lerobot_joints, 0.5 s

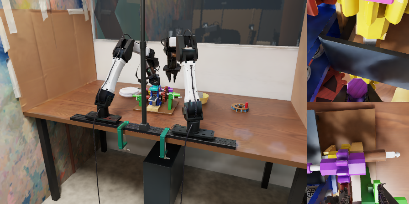R joints 31 115 109 -74 4 29, 368 -39 183, 17 1 -99, 3 -100 -1, 23. L joints -15 126 106 -75 34 -110, 372 57 119, -21 -51 -84, 96 5 -27, 14. Camera -982 -405 575, 88 32 -36, 34 -94 0
{"right_j1.pos": 31.4, "right_j2.pos": 114.9, "right_j3.pos": 108.9, "right_j4.pos": -74.5, "right_j5.pos": 4.2, "right_j6.pos": 29.0, "right_grip.pos": 24, "left_j1.pos": -14.8, "left_j2.pos": 125.9, "left_j3.pos": 106.1, "left_j4.pos": -75.2, "left_j5.pos": 33.6, "left_j6.pos": -109.9, "left_grip.pos": 15}

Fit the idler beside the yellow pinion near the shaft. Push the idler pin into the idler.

{"right_j1.pos": 31.4, "right_j2.pos": 114.9, "right_j3.pos": 108.9, "right_j4.pos": -74.6, "right_j5.pos": 4.1, "right_j6.pos": 29.0, "right_grip.pos": 23, "left_j1.pos": -16.3, "left_j2.pos": 125.9, "left_j3.pos": 106.0, "left_j4.pos": -73.5, "left_j5.pos": 35.3, "left_j6.pos": -111.2, "left_grip.pos": 0}
